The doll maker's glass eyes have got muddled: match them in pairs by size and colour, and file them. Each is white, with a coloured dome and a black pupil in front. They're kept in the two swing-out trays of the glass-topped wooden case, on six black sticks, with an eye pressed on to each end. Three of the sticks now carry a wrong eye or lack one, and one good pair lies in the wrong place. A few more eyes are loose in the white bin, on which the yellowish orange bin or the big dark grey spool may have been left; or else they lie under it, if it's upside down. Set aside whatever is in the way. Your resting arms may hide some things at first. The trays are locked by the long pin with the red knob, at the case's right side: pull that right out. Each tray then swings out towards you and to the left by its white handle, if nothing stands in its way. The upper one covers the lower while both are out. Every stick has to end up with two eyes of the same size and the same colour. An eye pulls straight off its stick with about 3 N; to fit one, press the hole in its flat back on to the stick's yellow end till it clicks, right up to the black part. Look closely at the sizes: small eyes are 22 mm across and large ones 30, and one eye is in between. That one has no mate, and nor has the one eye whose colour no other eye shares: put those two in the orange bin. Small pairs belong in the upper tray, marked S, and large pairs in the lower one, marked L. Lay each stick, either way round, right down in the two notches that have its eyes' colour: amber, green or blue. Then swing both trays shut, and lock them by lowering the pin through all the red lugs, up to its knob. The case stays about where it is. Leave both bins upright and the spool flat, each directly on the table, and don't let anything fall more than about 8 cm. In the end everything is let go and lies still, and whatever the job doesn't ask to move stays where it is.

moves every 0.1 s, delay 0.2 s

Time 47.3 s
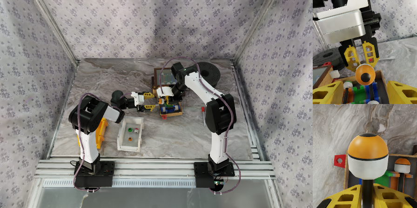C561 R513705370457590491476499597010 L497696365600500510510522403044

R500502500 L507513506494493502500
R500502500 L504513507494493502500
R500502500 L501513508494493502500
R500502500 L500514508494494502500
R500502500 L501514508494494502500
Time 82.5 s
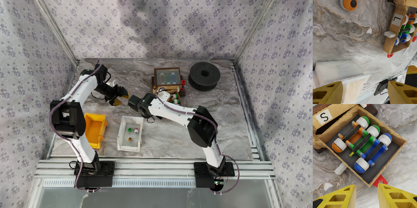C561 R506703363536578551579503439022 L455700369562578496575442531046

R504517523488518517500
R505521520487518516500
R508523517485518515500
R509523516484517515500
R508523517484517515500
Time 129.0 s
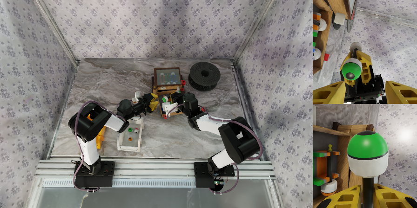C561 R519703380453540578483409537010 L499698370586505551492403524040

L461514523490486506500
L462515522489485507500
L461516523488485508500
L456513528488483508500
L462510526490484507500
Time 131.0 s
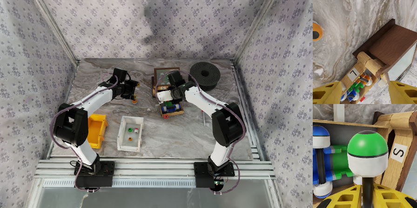C561 R518709383482591537475460588010 L470705389543580541530444578048

R515520471465507483491 L476538474466498524500
R512522478470506486491 L477535473466499524500
R507524485475505488491 L477534472466499524500
R509521483480504491491 L479529471472499520500
R511525480483503492491 L482529474476499517500
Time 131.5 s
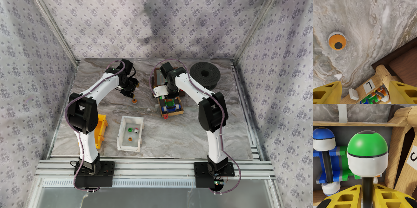C561 R516713385495599515478485596010 L467710391525595519537472588048

R512526476485502494491 L484528475478500515500
R510528479487502494491 L488526483480500514500
R509527479487501495491 L488525482483500512500
R509526479488501495491 L487527480485500511500
R509522480488501495491 L487526479486499510500
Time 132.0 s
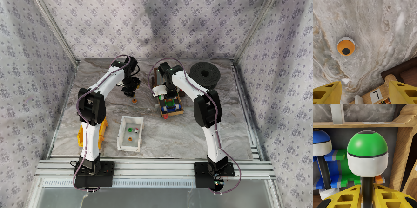C561 R517717386497600509480490598010 L467713392517598508540486591048

R508518481489501496491 L488528482487499509500
R508517482489500496491 L489530483488499509500
R508516482489500496491 L489530484489499509500
R507515483490500496491 L490529486490499508500
R506510484492500497491 L490530486490499508500
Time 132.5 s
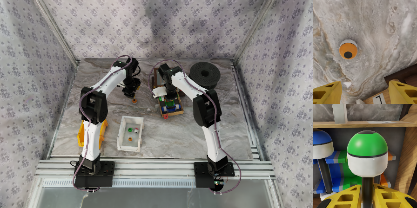C561 R517720385498600507480493598010 L467716391516599505540489591048

R505504486494500498491 L490529486490499508500
R503500490496500499491 L489528485489499508500
R502498495 L489527485489499508500
R500498498 L489526485490499508500
R500498499 L490524486490499508500
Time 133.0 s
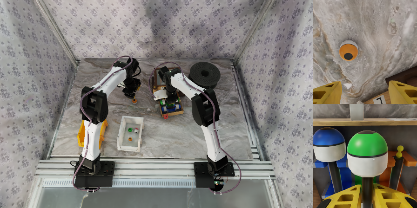C561 R519723381501600500480501598010 L467717391515599504540490591048

R500498500 L491520486491499507500
R500498501 L492513487493499505500
R499497501 L494505489495499503500
R499497501 L495501492497499502500
R499497501 L497499494
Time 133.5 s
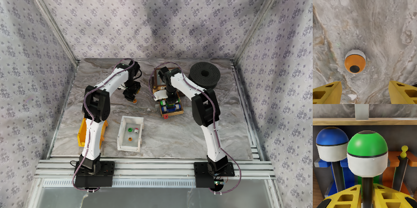C561 R519724380501600499480501598010 L465723389510600498541498591048

R500497501 L499499497
R499497501 L500498499
R499497501 L501497500
R499498501 L501497501
R500498501 L501498501
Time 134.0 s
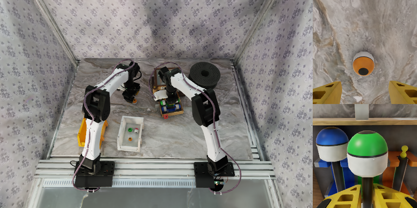C561 R519724380501600499480501598010 L464724387508600496540501592048

R499498501 L501498501
R499498501 L501498501
R500498501 L501498501
R500498501 L501498501
R500498501 L501498501
R500498501 L501498501
R500498501 L500498501
R499498501 L500498501
R499498501 L501498501
R499498501 L501498501
R499498501 L501498501
R499504505502500501491 L502493503503501498500
R498511508503501502491 L503489504506503497500
R499517506501501502491 L503504505505503498500
R500520503500501501491 L504519507504502498500
R500516503 L505521508503502499500
R500512503 L504523508502502499500
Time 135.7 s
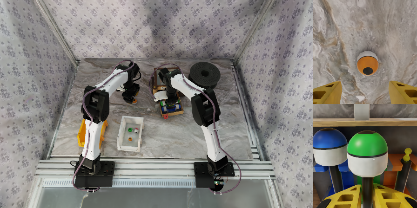C561 R519726380501600500481501598010 L463725386508600497540500592048

R500510502 L504525507
R500509501 L502529503500502500500
R500509501 L500531500498502501500
R500509501 L501525502
R501508501 L502521503
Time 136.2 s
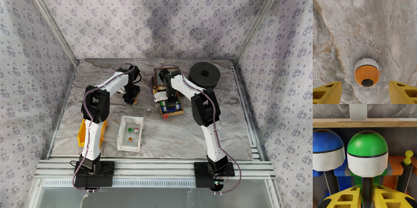C561 R519727381500600500481500598010 L464729386509600498540499592048

R501508501499500500514 L501518503
R501508500499500499508 L501517503
R500508499499500499506 L501517503
R500507498 L501517502
R500507498 L501514502
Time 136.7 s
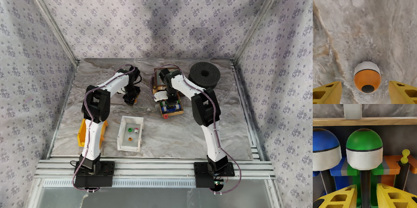C561 R519727382499600501481499598018 L464731386509600497540499592048

R500507498 L501507502
R500506498 L501502502
R500503499
hold
hold
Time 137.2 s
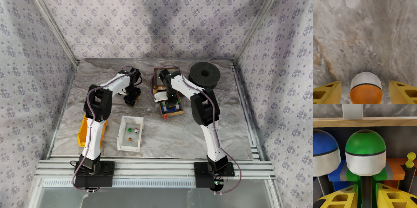C561 R519729381500600500482500598018 L464735386508600496542500591048

hold
R501484498 L500499500500500500473
R502470497 L500499500500500500473
R502468497 L500499500500500500486
R503462497 L499500500500500500492
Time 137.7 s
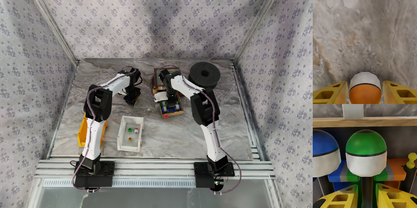C561 R519729381500600499482501598018 L464735386508600497542500591029

R503459495500500500500 L499500500500500500492
R503453498502500500500 L500499500500500500492
R501447503505499501500
R496457516509499503505 L499490499
R493468524511499503505 L499481499
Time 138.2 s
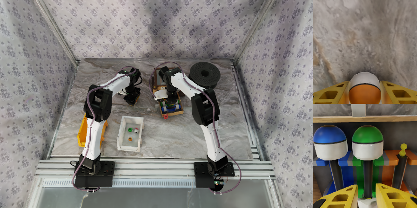C561 R519722382500600499482501598018 L464735386508600497542500591029

R491477528512499504500 L499475499
R491485528511499503500 L499471499
R494493521508499502500 L499474499
R499502514505499500500 L498478497
R502505508503499499500 L499481498
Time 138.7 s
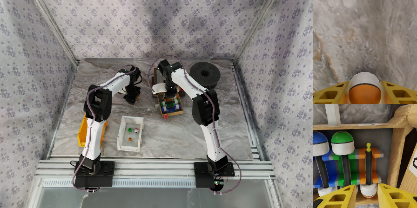C561 R515715389495600508482491598022 L464732387508600496542500591029

R504506505502499498500 L499481499
R505509503 L499481500
R505510502500499497500 L499482500
R505509502 L499484500
R505509502 L500485500
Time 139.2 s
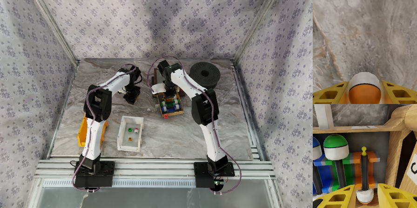C561 R515718389496600508482491598022 L464731386508600495542502591029

R505508502500499498500 L500487501
R504505503 L500492502
R504501505 L500498501
R504499505 L500502500
R504499505 L499503500
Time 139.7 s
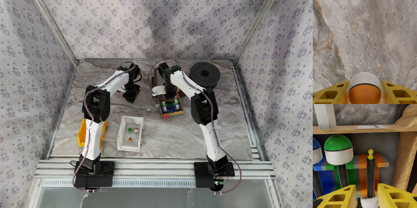C561 R516721388497600506482493598022 L464727386508600497542500591029

R504499505 L500503500
R504499505 L500503500
R504499504 L500503500
R503499504 L500503500
R502499502 L500503500
L500503500
L500503500
L500503500
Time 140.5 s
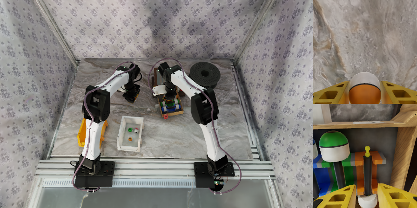C561 R517721389497600507481492598022 L464727386508600497542500591029

L500503500
L500503500
L500502500
L500502500
L500502500
L500502500
L500502500
L500502500
L500502500
L500502500
L500502500
L500502500
L500502500
L500502500
R500502502 L500502500
R500505504501500500500
R500506504
R500509503 L500502500
R502512501
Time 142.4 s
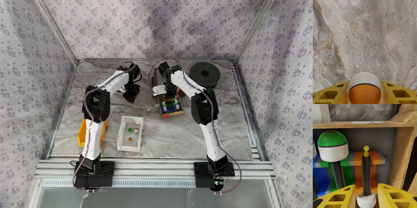C561 R516721390497600508481491598022 L464727386508600497542500591029

R502513500
R502510501
R501507502
R501505502
R502505501
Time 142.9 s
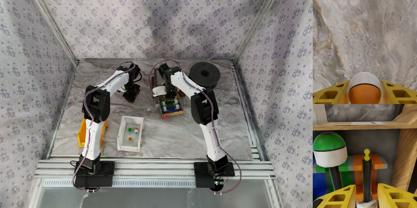C561 R516724390497600509481491598022 L464727387508600497542499591029

R502505501
R502505500
R502505500
R502504500
R502504500
R501502500
hold
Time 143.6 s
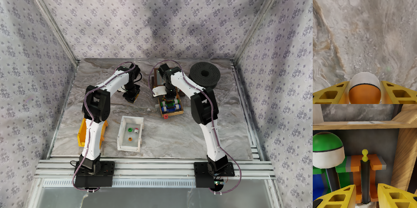C561 R517725390497600508481491598022 L464727386508600497542500591029

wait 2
R499504501
R498507503
R498511502
R499513500
R500508500
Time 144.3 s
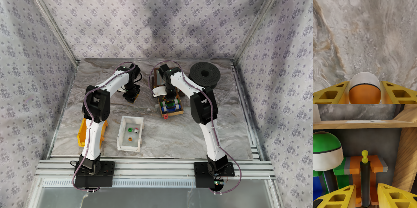C561 R517727390498600508481492598022 L464727386508600497542500591029

R499503501
R498499502
R499498501
R499498501500500500478
R499498501500500500478
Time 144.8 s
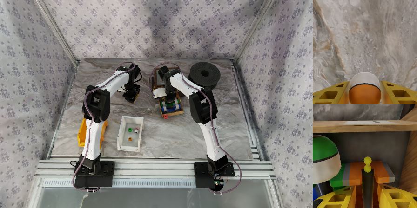C561 R517730390498600508481492598022 L464727386508600497542500591029

R499498500500500500491
R499498501500500500491
R499498501500500500491
R499498501
R499498501
R499498500 L514498505505501493490
R500498500 L527496510510502487490
R501483497 L531489509514504482490
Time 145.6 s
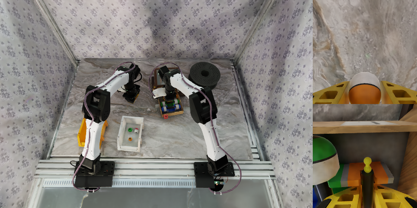C561 R517730390498600508481492598010 L464728387508600497542499591029

R502468495 L534476508518505478490
R503463494 L531464509519504478490
R503459493499500500491 L532454512523505475490
R504456491 L534452513525506473490
R501450496502500501491 L535454509526506472490
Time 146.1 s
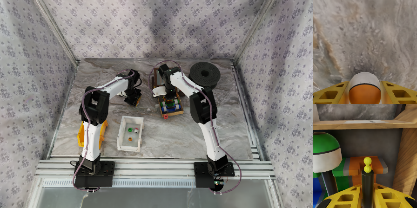C561 R517725390498600506481494598010 L469731384522597506543485589029

R500449499504500502491 L536453509527507471490
R495457505511498506491 L537450511528507470490
R491466508516497510491 L539447512529507469490
R489468506519496512491 L539444512530508468490
R486462509522495515491 L539441511531508468490
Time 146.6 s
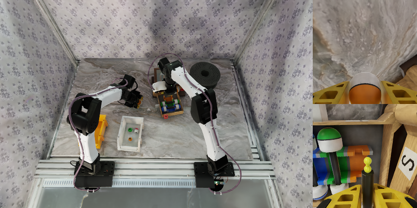C561 R517715391496599510480490597010 L475726381545586523539458582029

R483454514527494518491 L538438510532509468490
R483450515529493519491 L538435509532509468490
R482449514531493520491 L537434508532509469490
R482449515533492521491 L536434506532509470490
R482452515533492521491 L534437504531510471490
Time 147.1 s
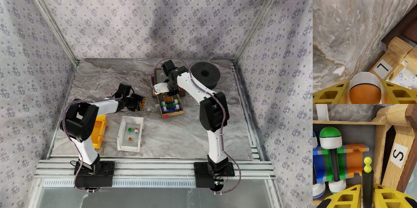C561 R516709390485595529478468592010 L482722379566565537527433569029

R482453515534492521491 L533440502531510471490
R482454517535492522491 L531440500531510471490
R483455516536491522491 L529445496530510472490
R484456516537491522491 L526460492523509477490
R484455515538492522491 L524471489519509481490
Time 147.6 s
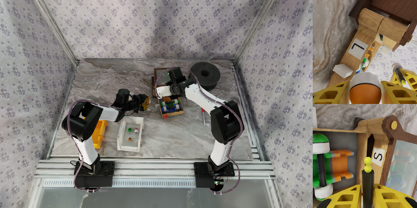C561 R515706389470581550478443579010 L489715377581537545511415551029

R485455515539492522491 L520462498518506485490
R487454514539493522491 L515450507519503488490
R491464512532494518491 L511447510518503489490
R494474509526496514491 L510451509516502491490
R495482506520497511491 L509454508515502491490
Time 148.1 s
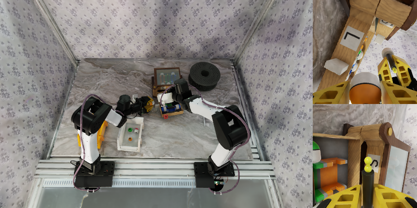C561 R515710389457562566482423561010 L493715376585526545504410544029

R495487504516497509491 L509456507515503492490
R495487505513497507491 L509456507515503492490
R495482505511497507491 L509457507514503492490
R494476506511498507491 L512467509512502493490
R494476505510498507491 L514479508508502495490
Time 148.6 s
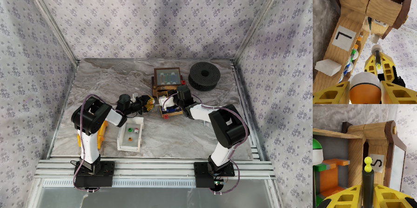C561 R515713389455555570484417554010 L494712378586522546501409541029

R494478504510498506491 L515493507504501498490
R495478503509498506491 L511503504
R495479503509498506491 L508507504
R495480504508498505491 L506509505499500500490
R496480505507499505491 L507506506
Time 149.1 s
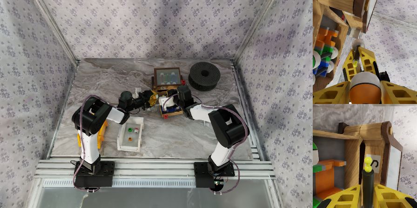C561 R515712389453552571485416551010 L499705379588514545498406533029

R498482505506499504491 L507506506
R499486503504500502491 L507506505500499500490
R500490501503500501491 L507507505
R500494500 L505509506
L503510505
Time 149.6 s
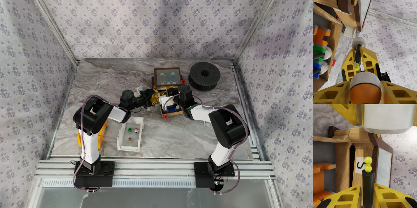C561 R514708390450546574488412546010 L502702381589511544497405531029

R500502499 L501512505498498502490
R500503499 L500514504497498502490
R500503499 L500514504497498502490
R500503499 L500514503497498502490
R500503499 L500513502498499502490
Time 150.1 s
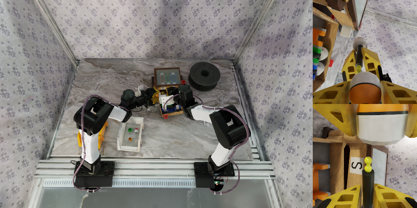C561 R514707391450544574488411545010 L503701381589511545496405530029

R500503499 L500508501
R500503499 L500504501
R501503500
R501503500
R501502500
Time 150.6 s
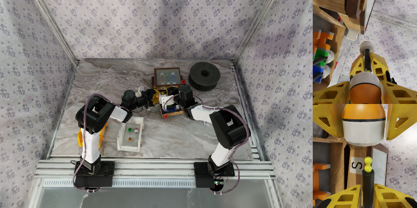C561 R514707391450545574488411545010 L503704382588512545497405532029

R500502500
R501502500
R501502500
R501502500
R500502499
R500502500
R501502500
R501502500
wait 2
R498502501499499501490
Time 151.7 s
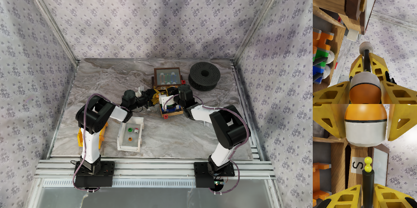C561 R514707390450545574488412545010 L503705382588513545498405532029

R495503502499498501491
R494503502
R491504502499497502491
R490505504499496503490
R490505504499496503491
R490502504500496503491
R491497505501496503491
R491495505501497503491
R491495505502497503491
R491495505502497503491
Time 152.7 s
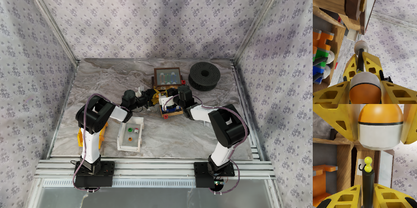C561 R513710390449547572487413547010 L503705382588513545498405532029

R493495505502498503490
R495495504502499502491
R497495503
R499496502
hold
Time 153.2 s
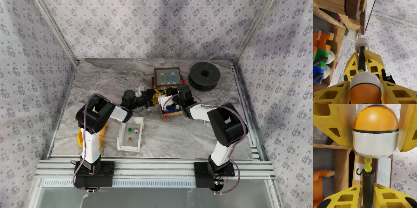C561 R511709391447545571487412546010 L503705382588513545498405532029

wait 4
R498501499499500500491
R495501498499499500491
R493501497
R492502496499498500490
R490502494
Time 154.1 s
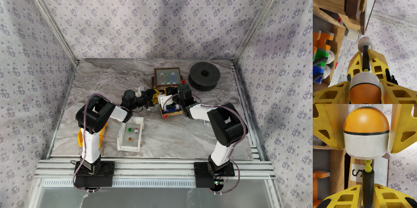C561 R511708392446544572488411545010 L503705382588513545498405532029

R490502494499497500490
R488500492499496501491
R486499491499495502490
R484498489499494502491
R486498491499495502490
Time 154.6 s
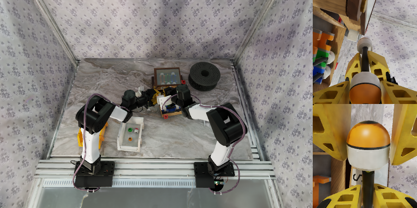C561 R508708390444544570487412545010 L503705382588513546498405532029

R484497489499494502490
R482496488499493503491 L501499499
R480496486499492503490 L502499500
R478495485499491503491 L503498499
R481495486499491503491 L503498499
R481495487499492503490 L503498499
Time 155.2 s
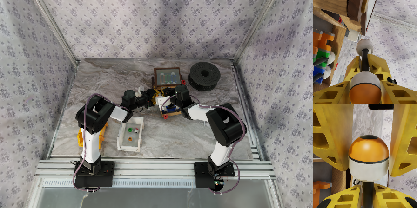C561 R507708390443544570486412544010 L503705382588513546498405532029

R481495487499492503490 L504498499
R481496487499492503490 L504498499
R481496487499492503490 L503498499
R481496487499492503490 L503498499
R481496487499492503490 L503498499
R482496487499492503490 L503498499
R482496487499492503490 L503498499
R491498494500496502491 L501499500
R500500500500500500490 L500500500
L500500500500500500514
L500500500500500500512
L500500500500500500508
R507500504 L498502500
R510500507501504499490 L497503500
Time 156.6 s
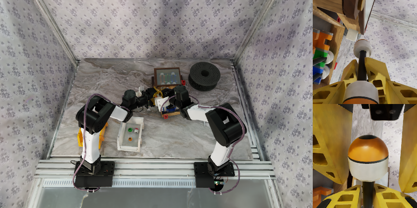C561 R504708388440544567485412544010 L503704382588513545498405531041

R509500506501504499490 L497503500
R507500505500503499490 L498503500
R507501505500503499490 L497503500
R506500504500503499490 L497503500
R505500503 L498503500
R503501502 L489495490502502499500
R502500501 L480487481505504498500
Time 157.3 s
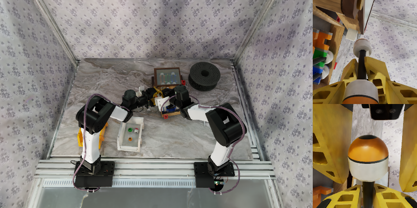C561 R505708389441544568486412544010 L503704382588513545498405531041

L470483476505503497500
L465473478506502497500
R500498501 L465478495503497499500
R499498501 L468484511500493501500
R499498500 L474492518498491502500
